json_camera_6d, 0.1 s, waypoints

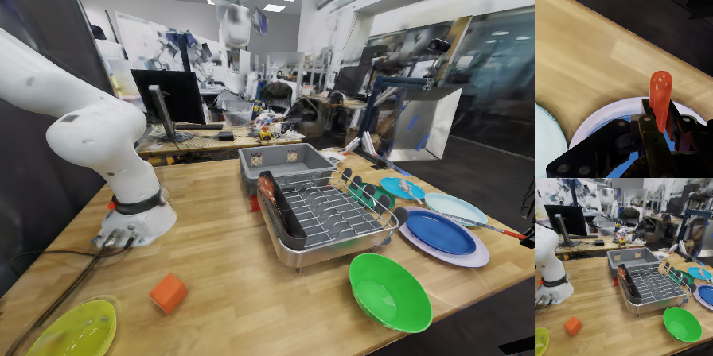R 672 161 432, -3 83 56, -73 37 -58, 16. Camera 469, 2 -84 -55
{"arm": {"position": [0.672, 0.161, 0.432], "rotation": [0.688, 0.420, -0.592, -0.725, 0.367, -0.583], "gripper": 0.016}}

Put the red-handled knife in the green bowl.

{"arm": {"position": [0.669, 0.159, 0.432], "rotation": [0.692, 0.409, -0.595, -0.721, 0.360, -0.592], "gripper": 0.000}}
